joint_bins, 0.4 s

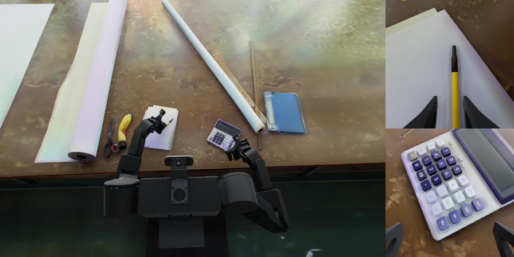R joints 12 35 -3 -107 -37 25 50, 347 -285 51, 60 37 -71, 53 -85 1, 98. L joints 24 -14 -16 79 24 -28 -61, 518 122 36, 48 -42 -77, -65 -76 0, 28. Camera -150 -34 1213, 47 -2 -88, -3 -100 1

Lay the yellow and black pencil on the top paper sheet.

128 128 128 127 128 127 129 255 128 129 127 124 123 128 135 76
